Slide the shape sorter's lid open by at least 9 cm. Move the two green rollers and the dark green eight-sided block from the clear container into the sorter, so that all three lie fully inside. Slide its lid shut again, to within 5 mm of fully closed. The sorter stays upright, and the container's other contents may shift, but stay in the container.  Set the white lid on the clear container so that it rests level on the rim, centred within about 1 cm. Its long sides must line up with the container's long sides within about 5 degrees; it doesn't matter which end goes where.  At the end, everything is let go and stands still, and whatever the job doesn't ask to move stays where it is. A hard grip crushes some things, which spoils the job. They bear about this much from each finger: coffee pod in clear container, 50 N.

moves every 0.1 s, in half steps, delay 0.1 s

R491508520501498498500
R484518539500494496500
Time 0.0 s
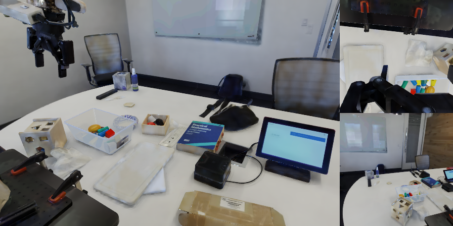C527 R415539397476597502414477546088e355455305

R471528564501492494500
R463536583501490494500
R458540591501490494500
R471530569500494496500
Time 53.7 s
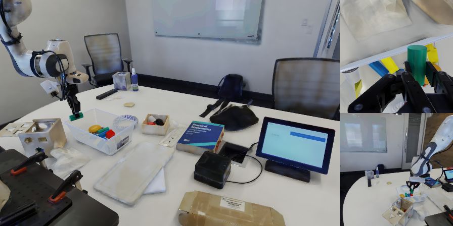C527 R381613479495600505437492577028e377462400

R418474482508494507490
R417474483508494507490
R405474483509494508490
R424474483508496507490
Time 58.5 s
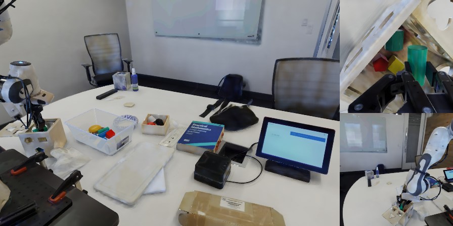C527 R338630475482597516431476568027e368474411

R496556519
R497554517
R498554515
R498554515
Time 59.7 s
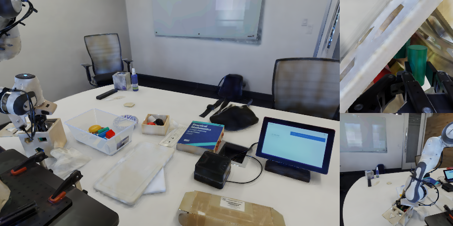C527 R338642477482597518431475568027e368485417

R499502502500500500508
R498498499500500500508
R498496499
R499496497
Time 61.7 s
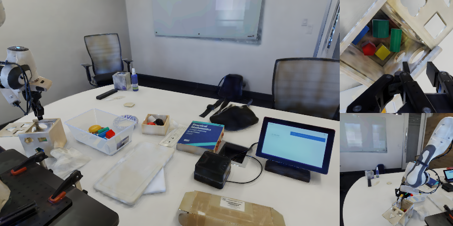C527 R341611481482597519431474568022e370464401

R591480519488506493500
R588494529489504491500
R587500538489502491500
R588504543489502491500
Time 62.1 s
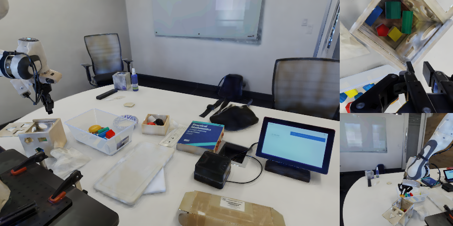C527 R355608484487598515433480571021e372461398

R586508547490502494500
R586512551490502494500
R588516552490500494500
R589518553488500493500
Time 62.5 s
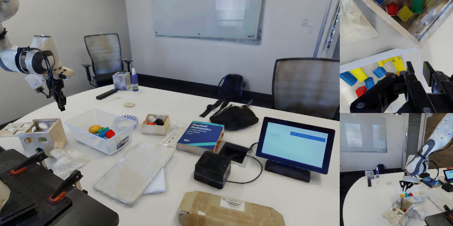C527 R368608489491599511435485574021e374462400

R591518554488500493500
R591518554488500493500
R593518555490498494500
R593518555490498494500
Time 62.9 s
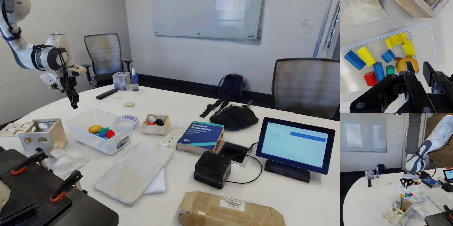C527 R382608495495600507436491576021e377466404

R591526554490498494500
R591532554489498491500
R587538554489498491500
R567556547490498494500
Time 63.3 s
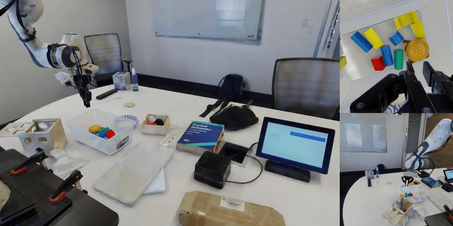C527 R395610501498600503437497578021e379472408

R549566538493498496500
R533570531494496499500
R525564524496494500500
R519552523497494498500
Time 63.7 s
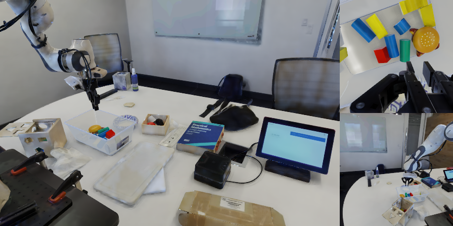C527 R402619504500600500438500579021e381479413

R514534520498494499500
R510528518
R507524516
R506526513
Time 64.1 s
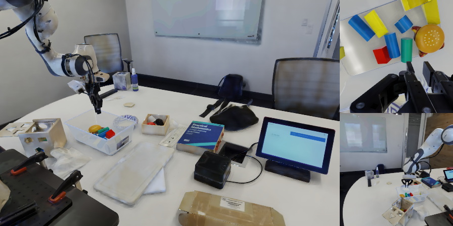C527 R403623505500600500438500579021e382483416

R506528513
R506530513
R506530513
R505526515
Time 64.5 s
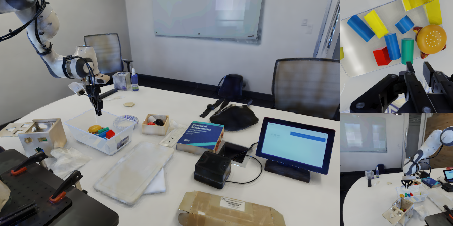C527 R403625505500600499438501579021e382485417

R505520515
R505514515
R505510515
R504508514
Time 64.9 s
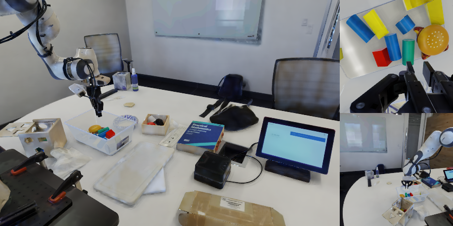C527 R403627505500600499438501579021e382486417

R504508514
R503510511
R502508508
R501506505
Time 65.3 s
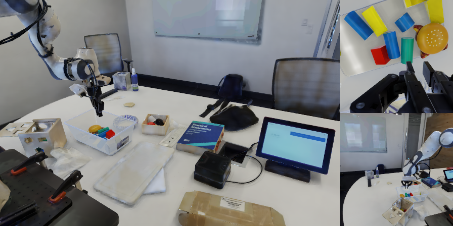C527 R403627506501600499436501577021e382487418

hold
hold
hold
R498496499
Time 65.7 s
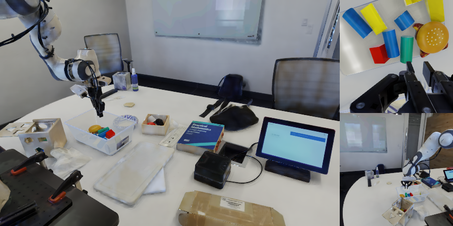C527 R404628507501600500436501577021e382488418

R497498498
R498498496
R498498496
R499498497
R499498497
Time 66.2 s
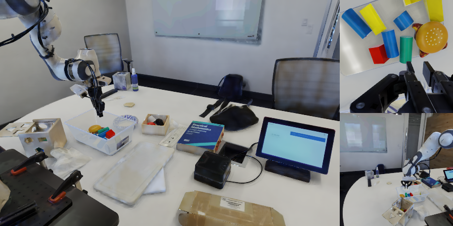C527 R404628507500600500436500577021e382488419

R499498497
R499498497
R499498497
R499498497
R499498497
R499498497
R499498497
R499498497
R501518494
R505540491
R506562490
R510582492
R510588499
R509584505
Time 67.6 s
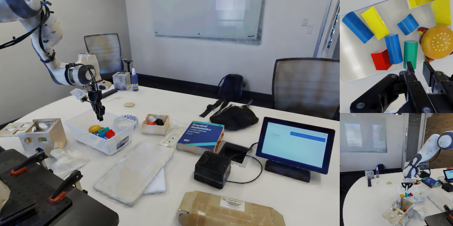C527 R404636503500600498436502577021e383491420

R508562514
R505550519
R504542521
R502532520
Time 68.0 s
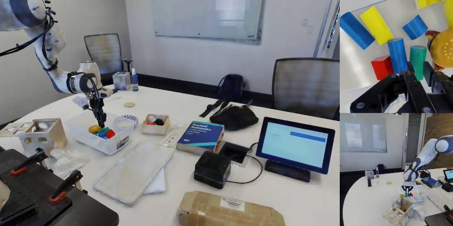C527 R404643503501600498436502577021e383497422

R503532518
R501532517
R501532517
R501528517
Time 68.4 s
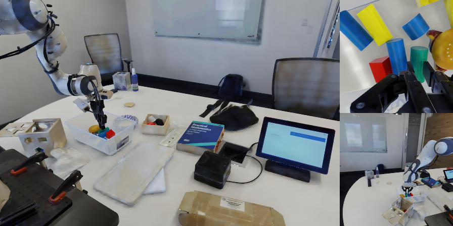C527 R405646503501600498436502577021e383499423

R501522517
R501518517
R500514516
R501512514503500502516
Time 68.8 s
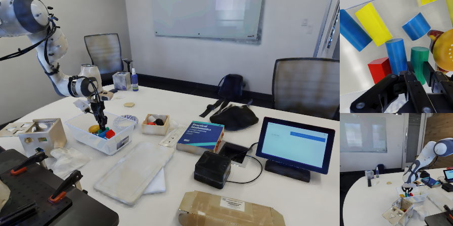C527 R405647504501600498436502577021e383501423

R500512512503500502516
R499510509502500501513
R497506505
R497506501
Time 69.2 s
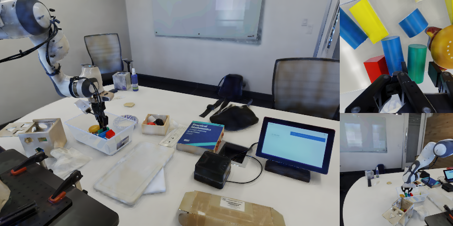C527 R405648505501600500436501577037e384502424

R499504497
R500504496
R502500497
hold
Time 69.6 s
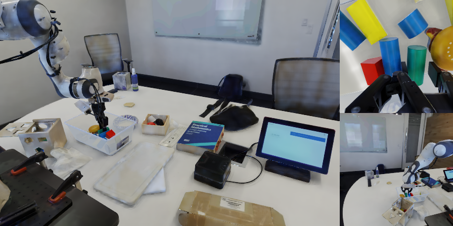C527 R405650505500600499436501577037e384503424

R502494501
R502494501
R500500500
R501506498
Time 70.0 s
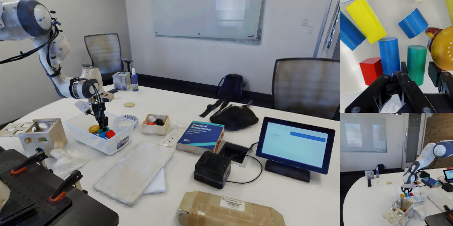C527 R405650505501600499436501577037e384503424

R501512498
R501516498
R500516500
R500512500
R502508501
R501504503
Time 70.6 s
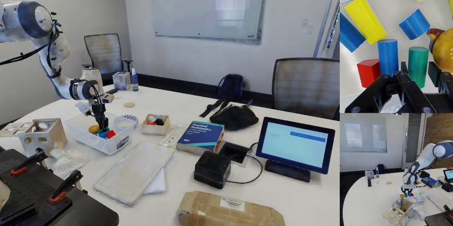C527 R405651505501600499436501577037e384504424

R501504503500500500463
R502504501500500500463
R500504500500500500466
R500504500500500500473
